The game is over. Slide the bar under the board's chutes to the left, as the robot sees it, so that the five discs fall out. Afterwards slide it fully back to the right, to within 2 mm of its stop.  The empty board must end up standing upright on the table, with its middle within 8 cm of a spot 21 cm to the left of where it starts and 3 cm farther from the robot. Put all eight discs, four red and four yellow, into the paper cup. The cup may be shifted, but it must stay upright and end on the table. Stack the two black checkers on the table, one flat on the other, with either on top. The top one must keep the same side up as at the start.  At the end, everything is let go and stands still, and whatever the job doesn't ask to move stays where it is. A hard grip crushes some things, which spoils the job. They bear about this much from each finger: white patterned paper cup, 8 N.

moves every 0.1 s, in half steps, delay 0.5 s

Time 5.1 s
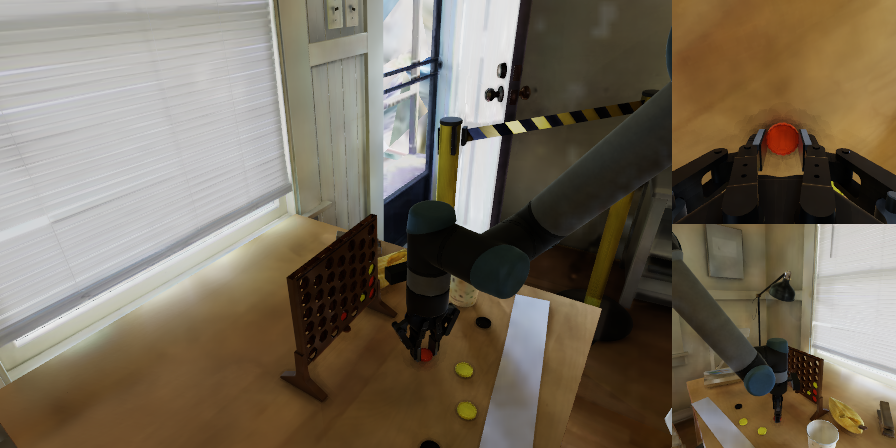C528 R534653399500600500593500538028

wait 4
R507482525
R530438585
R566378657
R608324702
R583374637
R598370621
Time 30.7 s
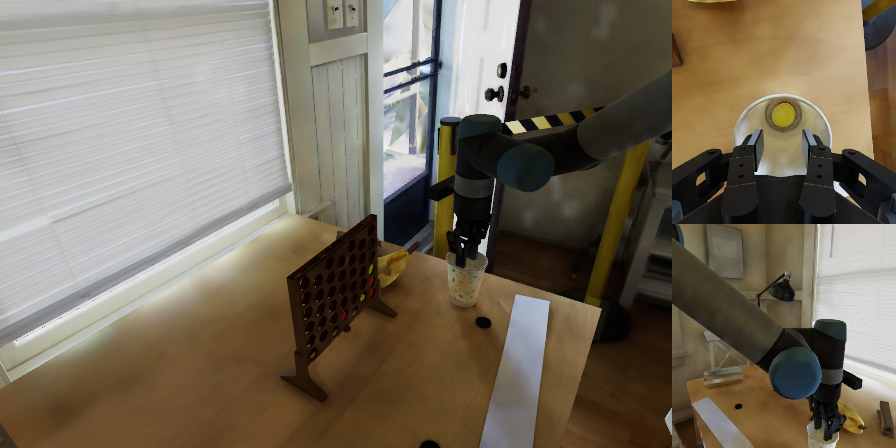C528 R564630443500600500574500567035

R499458504
R499458502
R499468502
R499470502502500501491
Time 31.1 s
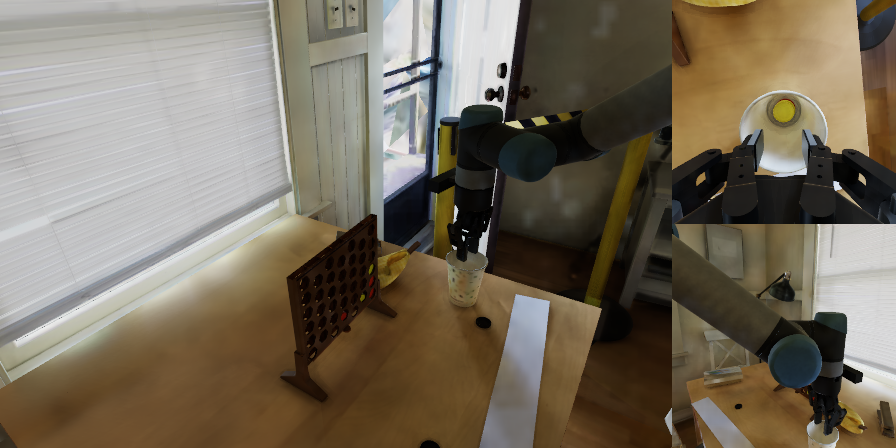C528 R564625443500600499574500567035

R499468504502500501491
R499472504500500500492
R499482504
R499492502
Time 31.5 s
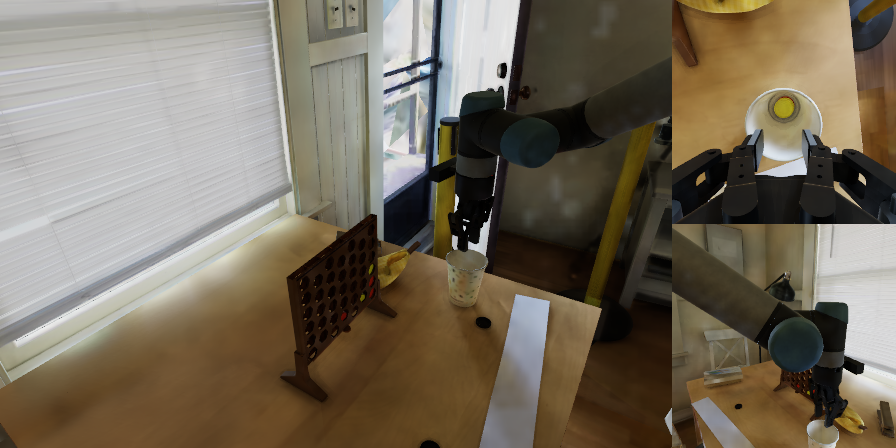C528 R564619443500600499574500567035

R499496502
R499496502
R499496502
hold
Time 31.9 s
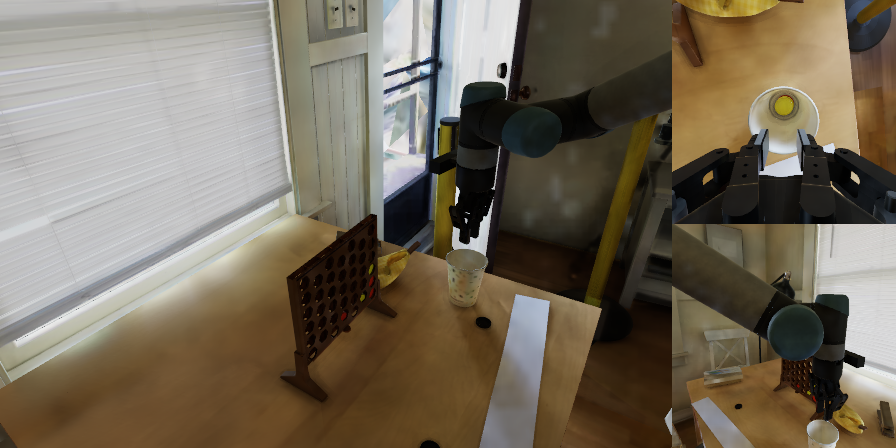C528 R564615443500600499574500567026

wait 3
R496502499502500501500
R482512497505498504500
R461524492509496505500
R437538486512494508500
R419550477513494511500
R406560466517492514500
R395564452518492516500
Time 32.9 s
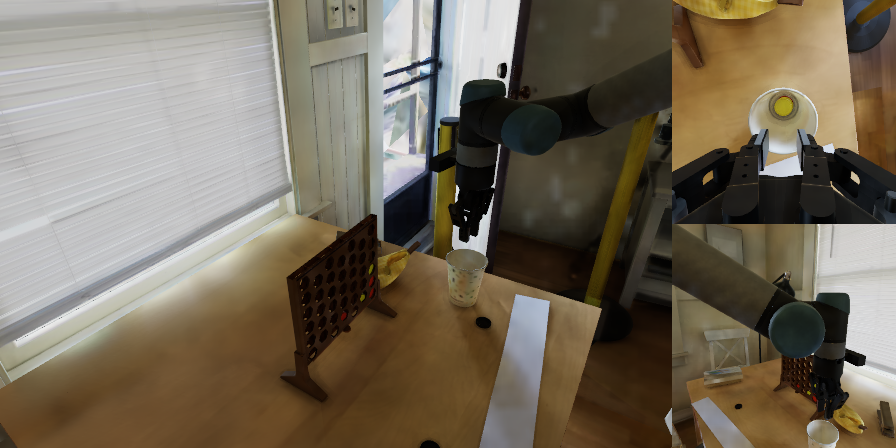C528 R563615444500600500574500567026

R390566442519490519500
R388564429519488521500
R391558420519488521500
R397552409518488522500
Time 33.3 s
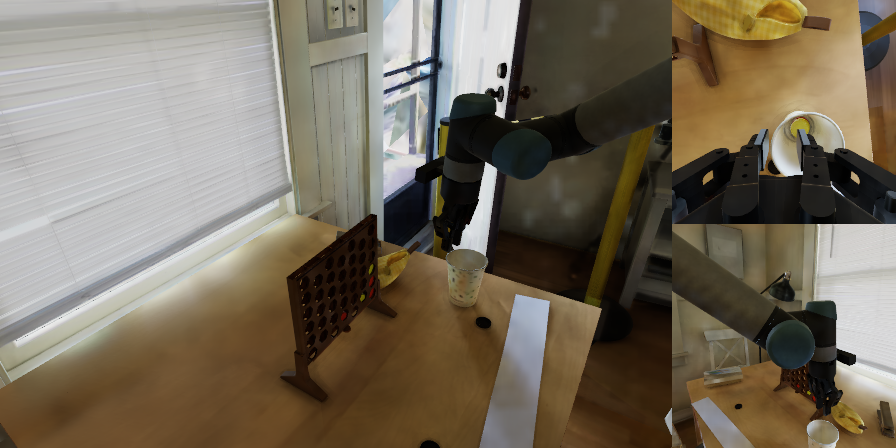C528 R552620442494599509572498569026

R407546404516488522500
R416540400514488521500
R429534404510488520500
R442528411509490518500
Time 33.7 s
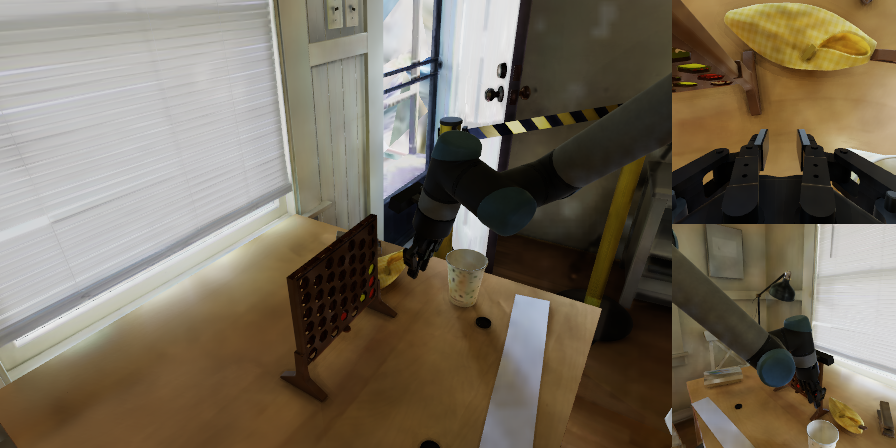C528 R532630432481596521568497573026

R456522421508490515500
R467516437505492510500
R484514459502494507500
R495512477
